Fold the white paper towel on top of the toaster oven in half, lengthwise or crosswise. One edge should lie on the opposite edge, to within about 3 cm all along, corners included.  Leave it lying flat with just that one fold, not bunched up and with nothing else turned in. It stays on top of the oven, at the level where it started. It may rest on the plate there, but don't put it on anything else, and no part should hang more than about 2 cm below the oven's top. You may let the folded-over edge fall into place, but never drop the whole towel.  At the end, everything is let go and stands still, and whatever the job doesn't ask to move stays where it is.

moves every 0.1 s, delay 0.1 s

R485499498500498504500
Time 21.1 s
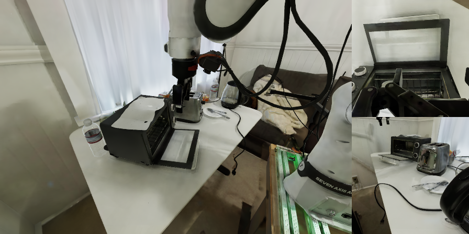C532 R505551357502600509468509406088e612448314

R470499495500496507500
R460499493500494509500
R452499491499493510500
R448498490498492511500
R449498491498493511500
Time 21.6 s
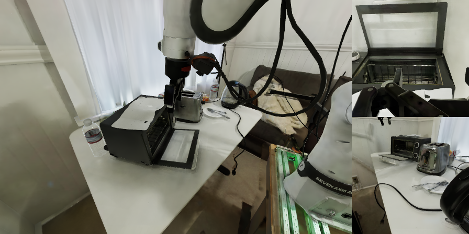C532 R497551356494599510471508405088e610448315

R448498490497493511500
R448498490497493511500
R450498490498493511500
R462498492498494508500
R467499493498495507500
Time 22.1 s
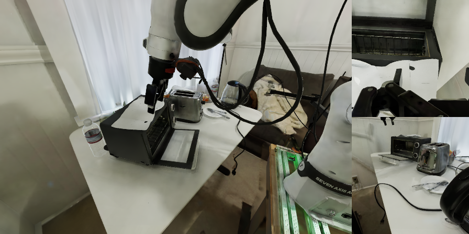C532 R480550354479597509478504402088e603449318

R471498494498495506500
R472497494498496506500
R475498494498496505500
R478498494498496505500
R480498495498497504500
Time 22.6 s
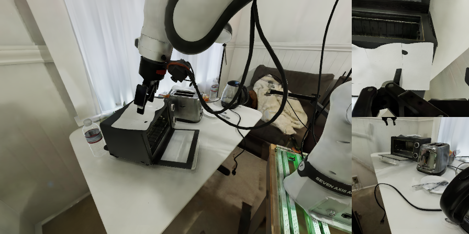C532 R471550353472596507482502402088e598450320

R482498495498497504500
R483498495498497504500
R483498495499497504500
R485499495499497503500
R488499495499498502500
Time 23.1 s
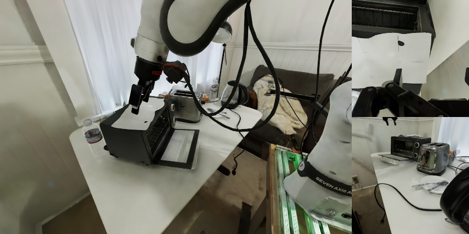C532 R466550352468594506485501401088e596451321

R491499496
R492498497
R493498497
R494498497
R495499497
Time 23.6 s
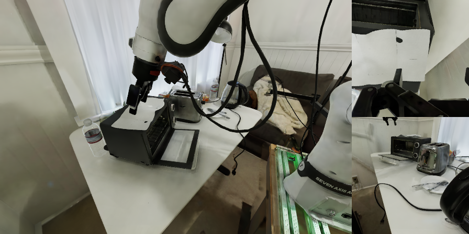C532 R465550351467594506486501401088e595451321

R496500498
R498500499
hold
hold
hold
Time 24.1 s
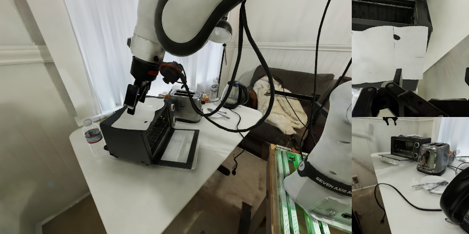C532 R463550351466594505487500401088e594451322

hold
R491511501500500500460
R481523502500501501460
R480525502500501501460
R477532503500501500460
R477532504501502500460
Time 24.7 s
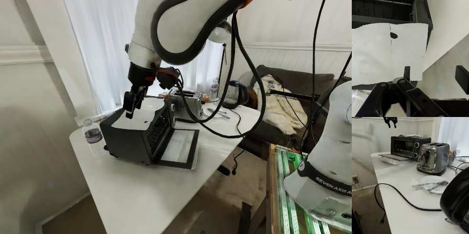C532 R461553351465594504487499401067e591452323

R479528504501502500469
R483526504502502500477
R488522504502502500487
R491518505502502500500
R494515505502502500500
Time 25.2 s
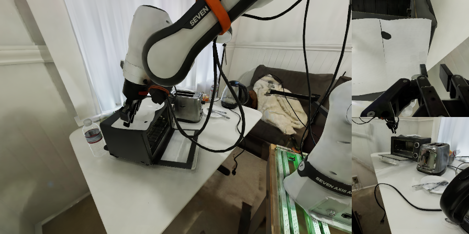C532 R454565351465594503487498401026e581456327

R495512505503502500500
R496510505503502500500
R498510505503502500500
R499510505
R500510505
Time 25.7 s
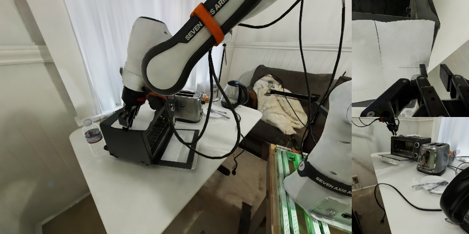C532 R452569351464593503486498401026e578458329

R500507505
R501505505
R502505504
R502505504
R502505504
R502505504
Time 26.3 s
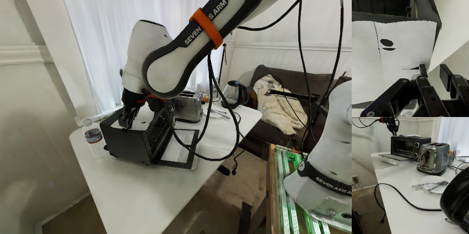C532 R452570351464593504486498401026e577459329

R502505504
R502505504
R502504503
R503504503
R503504502
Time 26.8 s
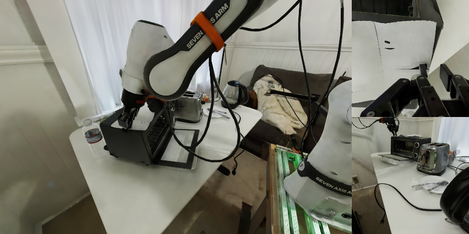C532 R451570351464593506485500401026e577459329

R502504501
R502504501
R502504501
R502504501
R502504501
R502504501
R502504501
R502504501
R502504501499500499474
R502504501499500499474
R502504500499500499477
R502504495499499499486
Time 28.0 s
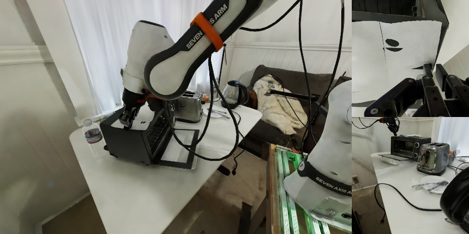C532 R452570353464593506484501401011e577459329

R502504495499499499492
R502504495499499499492
R502504495499499499492
R502504495
R502504495
R502504495
R502504495
R502492494497499499492
R502479493495499499492
R502465495487499500492
R502450497480498502492
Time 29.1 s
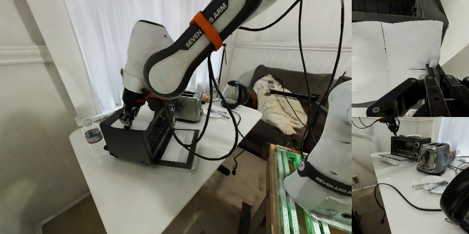C532 R452570353464593506483500401009e577459329

R502437504476498505492
R503430508474497506492
R504432510473497507492
R503437510473497508492
R501443511473497508492
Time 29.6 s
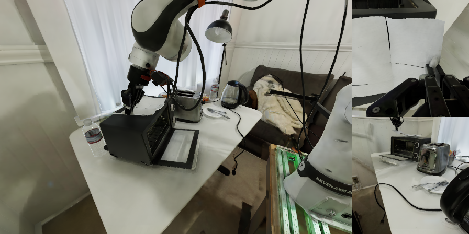C532 R454556358463590478481469407009e582457333

R499448513473497509492
R497452514472497509492
R495457517472497510492
R492466511480497509492
R489472504488497508492
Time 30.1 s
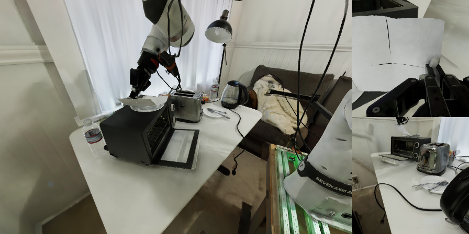C532 R457545366459578453482442420008e583459339

R488476495494497507492
R488475489496497507492
R490475488497497506492
R492475489498497506492
R494479492499498505492
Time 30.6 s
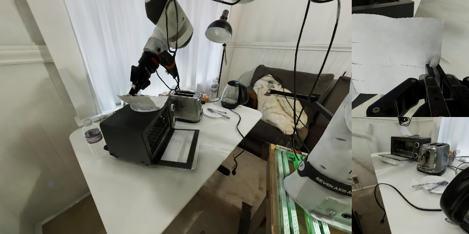C532 R455542368457571445485434426008e582461344

R498486495499499503492
R502493498
R504497499
R504500501
R504501501
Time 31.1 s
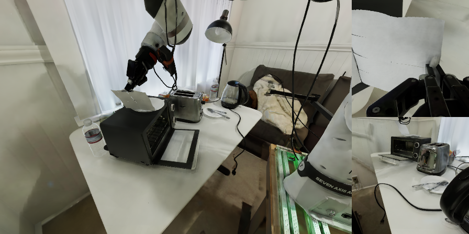C532 R454538367455569443489433427008e582461343

R504501500
R503501499
R502502498
R502502498
R501501499
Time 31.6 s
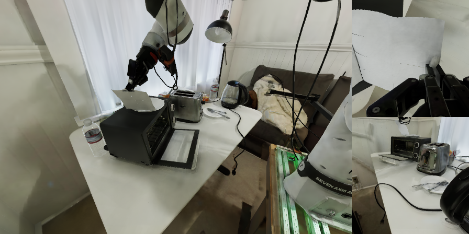C532 R454538367455569443488433427008e582461343

hold
hold
hold
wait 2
R501496509495500501492
R502492517489500502492
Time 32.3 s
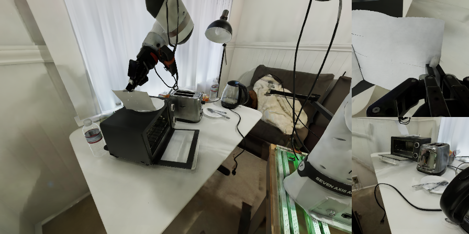C532 R455538367455569443488432427008e582461344

R503490525483500503492
R501490532480499504492
R498493535479498504492
R495496536479498504492
R493500536479498504492
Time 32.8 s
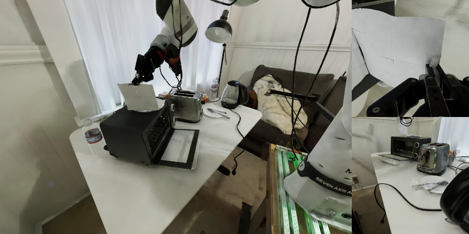C532 R459533374452555432489419442008e583464350

R492501536479498504492
R493504536479498504492
R494505536479498504492
R495507536478498503492
R495508534479498502492
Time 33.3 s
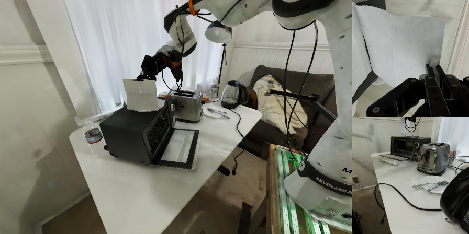C532 R460533385450536421494408461008e580474363

R493508526484498501492
R493509523486498501492
R493508519487498500492
R494507517488498500492
R496508515490498499492
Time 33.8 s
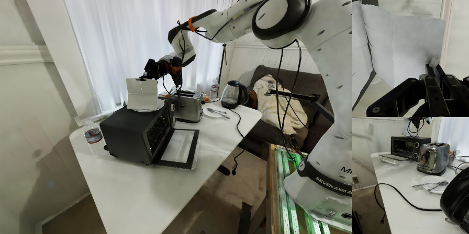C532 R460535393449518416499402480009e578486373

R497508513491499499492
R497508512491499499492
R497508512491498499492
R498509512490498499492
R498510512491498499492
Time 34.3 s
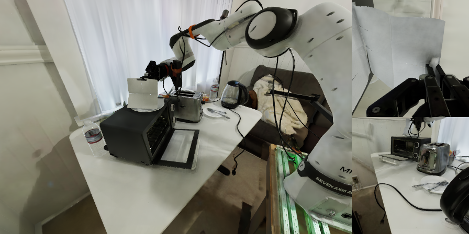C532 R460536398449509414500401490009e577494377

R498510509493498499492
R497509506495498498492
R497507504496498498492
R497505503497498498492
R498505502498498497492
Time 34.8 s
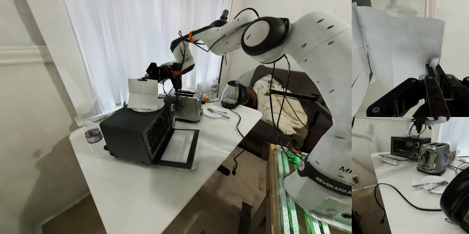C532 R460537400449504414502400495009e576499380

R498506502498499497492
R498507502
R498506501
R498503500
R498501500
